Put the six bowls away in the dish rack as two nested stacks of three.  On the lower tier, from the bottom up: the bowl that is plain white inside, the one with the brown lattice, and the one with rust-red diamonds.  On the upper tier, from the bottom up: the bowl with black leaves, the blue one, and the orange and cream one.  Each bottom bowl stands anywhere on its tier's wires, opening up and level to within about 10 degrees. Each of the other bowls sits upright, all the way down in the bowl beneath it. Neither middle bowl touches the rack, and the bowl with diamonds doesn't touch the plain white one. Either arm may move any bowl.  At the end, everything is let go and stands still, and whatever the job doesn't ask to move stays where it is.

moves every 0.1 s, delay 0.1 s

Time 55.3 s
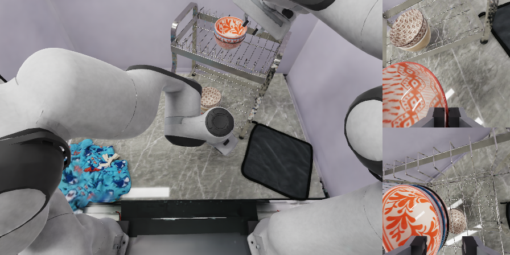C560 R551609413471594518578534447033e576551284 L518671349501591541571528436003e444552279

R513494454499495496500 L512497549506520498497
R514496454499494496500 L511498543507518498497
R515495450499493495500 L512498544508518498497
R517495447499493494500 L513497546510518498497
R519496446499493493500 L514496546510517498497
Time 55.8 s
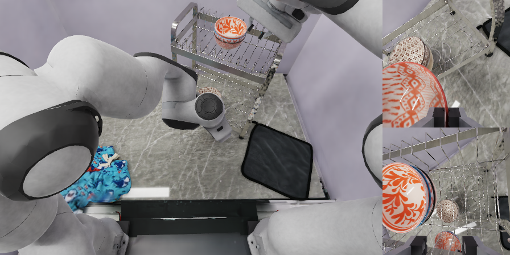C560 R553606402471595513582532453033e577550275 L522671365513588546556532424003e448556288

R520496445499493492500 L515496548508514498497
R521496444499493492500 L517496549507511498497
R520497446500493492500 L518496547506511499497
R520498448500494492500 L517499544503508500497
R520499451500495492500 L516502538501506501497
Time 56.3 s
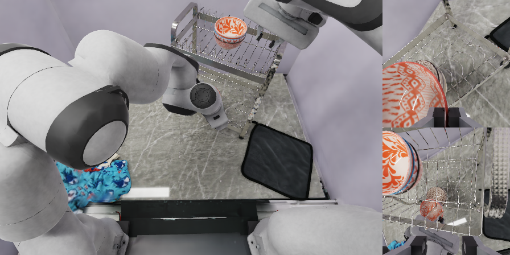C560 R557603386475596508588526461033e578549262 L526673382521583551545538419003e454562298

R518500458500496493500 L514502530499503501497
R517501463501496494500 L512505521496501502497
R516502468501497494500 L510505514493499503497
R515504471501498495500 L508505510492499504497
R514504475501498495500 L506502508493499504497
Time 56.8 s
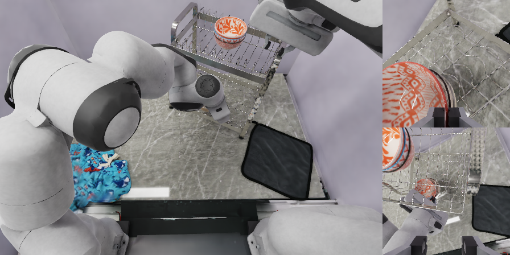C560 R560600374478597506591522466033e578549251 L529678390520586546543535417003e456568306

R514504478501499495500 L504500507495499503497
R513504480501499496500 L503499505496500503497
R513504481501500496500 L503500503496500503497
R513504481501500496500 L503500502496500503497
R513504482501500496500 L503500502496501502497
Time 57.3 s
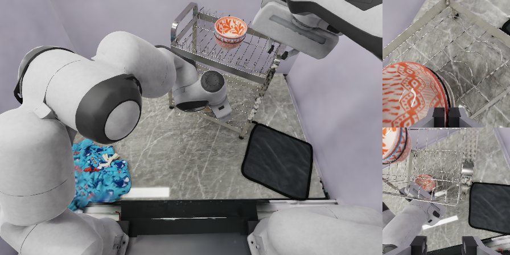C560 R561600370479598505592521467033e578550247 L530682392516590541544531416003e455571310

R512505484501500496500 L502497502497501501497
R512505486501500496500 L502495502
R511506488501500496500 L502493501
R511506490501500497500 L502492500
R511506490501500497500 L502492500
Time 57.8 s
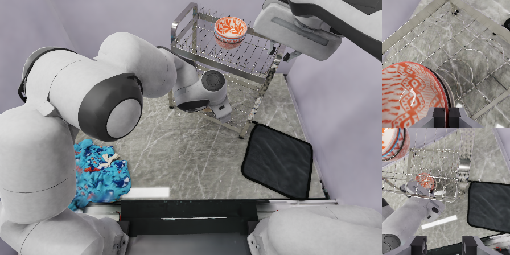C560 R561599368480598505592520468033e578550245 L530684392516591539545529415003e455572311

R511505490501500497500 L502492500
R508504491 L502492500
R504502493 L501493499
R500501497 L500494499
L499495498
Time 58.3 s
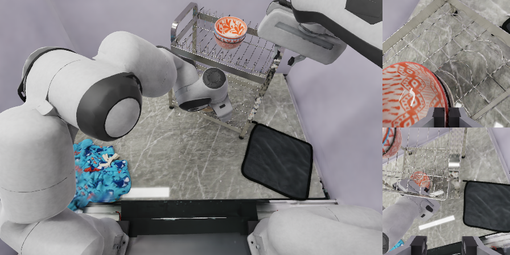C560 R564601365482598505593518467033e579551243 L531683393516591538544528415003e455572311

R498501503 L499496498
R498501504 L499496498
R498501503 L498497498
R499500503 L498498498
R500500503 L498499498
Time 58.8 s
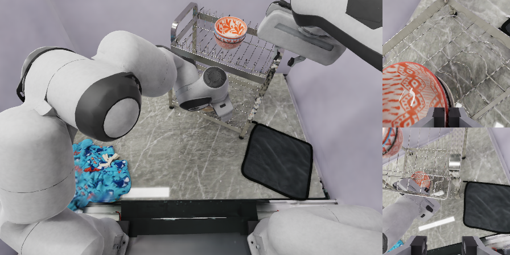C560 R564601365483598506593518468033e579551241 L531682393516591538543529415003e455571311

R500500503 L498500498
R500500503 L498501498
R500500503 L498501498
R499500503 L498501498
R499500503
R499500502
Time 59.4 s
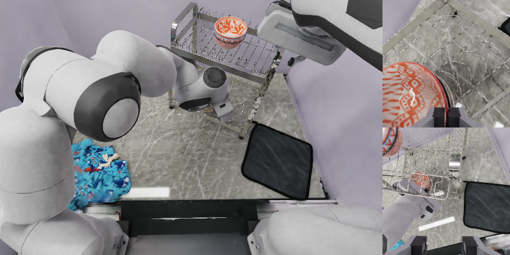C560 R564601365482598506593519468033e579551242 L531682392515591538543528414003e455571311

R499500502
R499499502
R500498502
R500498501
R500498501
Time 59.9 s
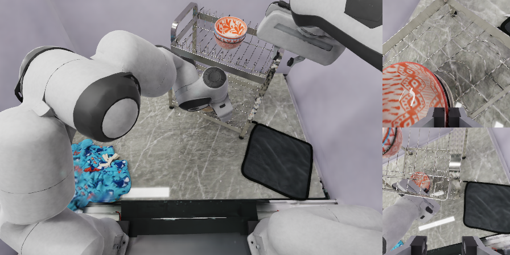C560 R564601365482598506593518468033e579551242 L531682392515591538543528414003e454571311

hold
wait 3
L500505500
L499511500
L499514500501500501497
L501515500
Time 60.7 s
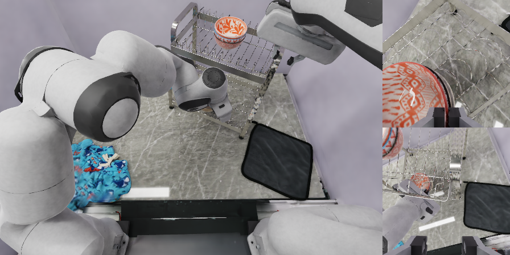C560 R564601366482598506593519468033e579551242 L530683392515591538543529415003e455571311

L503513500
L504512500
L504511501
L505511501
L505511502
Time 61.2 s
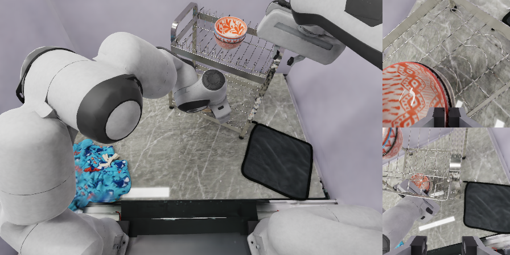C560 R564601366482598506593518468033e579551242 L529684391514591538543529414003e455571310

L505510502
L505509502
L505509502
L504507501499500499530
L504505500499500500530
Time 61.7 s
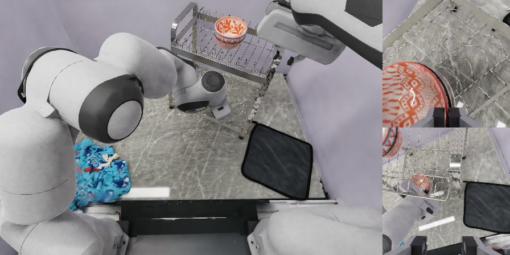C560 R564601366483598506593518468033e579551242 L529685392514591539543530415006e456572311

L502503499499500500523
L502496500
L500484498
L499475496
L490472492500498499500
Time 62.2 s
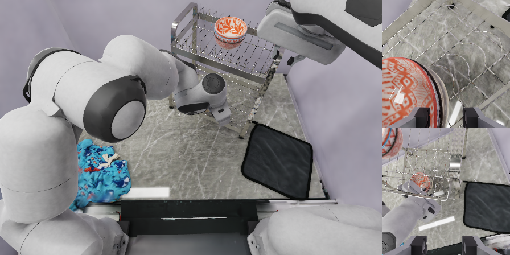C560 R564601366483598506593518468033e579551242 L530687391514591538542529414031e456572311

L480470488499497500500
L460472482497491501500
L444474476495485502500
L426474470492481502500
L415473466491479503500
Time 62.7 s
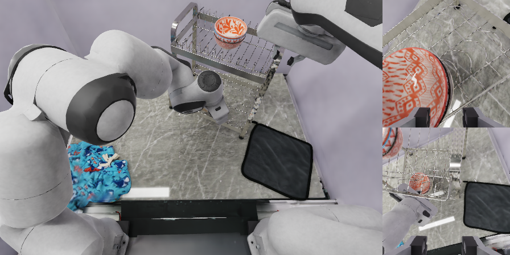C560 R564601366483598506593518468033e579551242 L523682388512592538550527418031e452567307

L410473466491481503500
L409474466491483502500
L419477470491488502500
L429481474492493502500
L443484480494496502500
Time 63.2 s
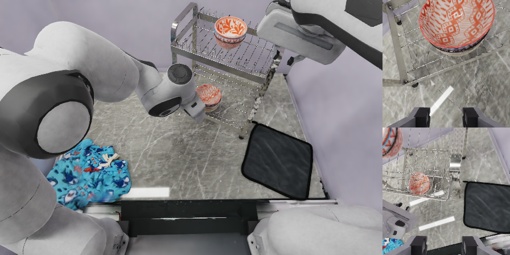C560 R564601366483598506593518468033e579551242 L494677382504595530568520429031e441557296

L454487484495499502500
L470489486497500502500
L482491487497501502500
L490491488
L493491489498502501500
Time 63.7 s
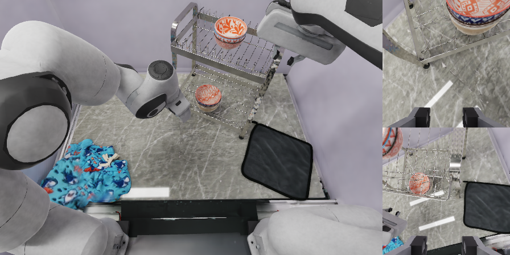C560 R564601366483598506593518468033e579551242 L482676380502596527570518431031e436554291

L492491490
L492491490
L492491492
L493493494
L496495496
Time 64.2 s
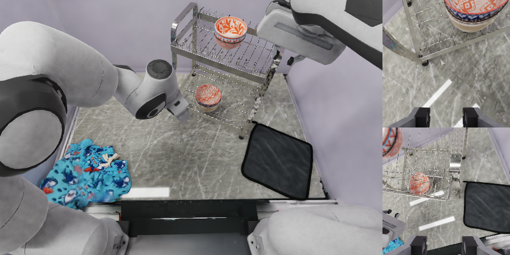C560 R564601366483598506593518468033e579551242 L481674378502597525570517430031e436553289

L499499498
hold
L502503502
L502503502
L501502503
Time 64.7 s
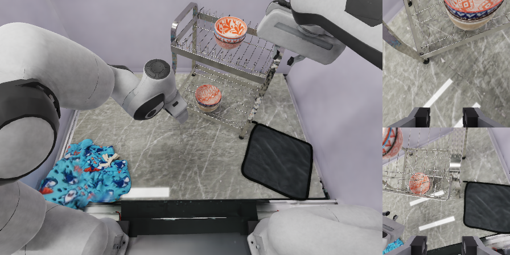C560 R564601366483598506593518468033e579551242 L480673377501597526569518430031e435552286

L501502503
L501502503
L502502503
L502502503
L502502503
L502502503
L502502503
L502502503
L501501502
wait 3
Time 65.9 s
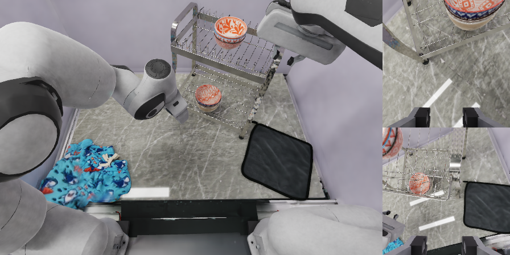C560 R564601366483598506593518468033e579551242 L480674377501597525569517430032e435553287

hold
hold
hold
hold
hold
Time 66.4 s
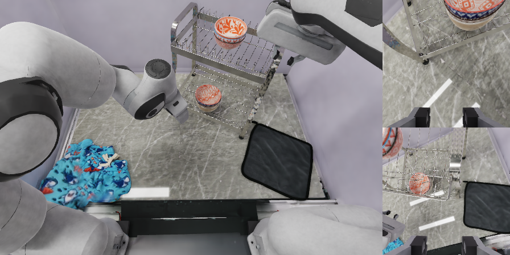C560 R564601366483598506593518468033e579551242 L481674377501597525569517430032e435553288

done
